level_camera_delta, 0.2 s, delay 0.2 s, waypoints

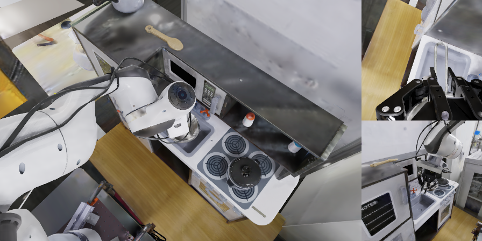R -78 764 401, -23 92 32, 42 -21 89, 23. Camera 952, 0 89 45, 100 0 0

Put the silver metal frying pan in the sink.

R510560520503500501477
